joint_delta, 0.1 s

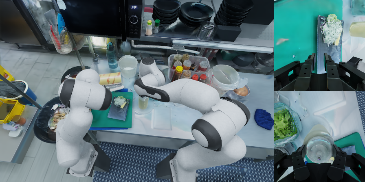R joints 13 -1 25 -128 0 127 103, 411 -30 246, 0 0 -100, -94 34 0, 56. L joints -67 30 75 -148 -76 102 27, 375 277 92, -5 -70 -71, -6 -71 71, 19. Camera -157 -13 1165, 53 3 -85, 10 -99 2

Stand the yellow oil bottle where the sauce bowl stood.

R500515501490493523505460 L341496658482556528436526
